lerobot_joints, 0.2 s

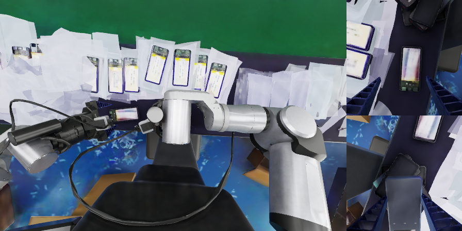R joints -55 -23 67 -110 -63 89 -115, 160 32 101, -28 20 -94, 88 43 -17, 64. L joints 32 82 -10 -135 70 39 136, 150 251 108, 12 -45 -88, -97 -25 0, 88. Camera 311 2 716, -23 -1 -97, 6 -100 -1
{"right_j1.pos": -54.6, "right_j2.pos": -23.4, "right_j3.pos": 67.4, "right_j4.pos": -110.1, "right_j5.pos": -62.9, "right_j6.pos": 89.3, "right_j7.pos": -114.6, "right_grip.pos": 62, "left_j1.pos": 31.7, "left_j2.pos": 81.9, "left_j3.pos": -10.1, "left_j4.pos": -135.0, "left_j5.pos": 70.2, "left_j6.pos": 38.6, "left_j7.pos": 136.0, "left_grip.pos": 85}

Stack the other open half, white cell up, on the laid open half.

{"right_j1.pos": -55.4, "right_j2.pos": -23.7, "right_j3.pos": 66.3, "right_j4.pos": -111.6, "right_j5.pos": -63.8, "right_j6.pos": 90.5, "right_j7.pos": -113.6, "right_grip.pos": 51, "left_j1.pos": 31.7, "left_j2.pos": 81.9, "left_j3.pos": -10.1, "left_j4.pos": -135.0, "left_j5.pos": 70.2, "left_j6.pos": 38.6, "left_j7.pos": 136.0, "left_grip.pos": 85}
